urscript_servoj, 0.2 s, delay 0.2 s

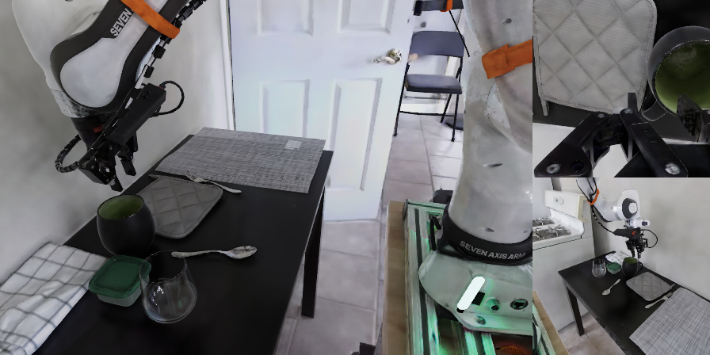R joints 14 25 -8 -107 -13 133 15, 640 30 150, 4 -21 -98, 0 98 -21, 44. Camera 182 508 511, 27 -81 -52, -95 -31 -2
servoj([0.2430, 0.4405, -0.1445, -1.8737, -0.2185, 2.3178, 0.2587])
rq_move(130)

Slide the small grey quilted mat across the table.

servoj([0.1163, 0.4205, -0.1518, -1.9346, -0.1484, 2.5328, 0.1302])
rq_move(84)
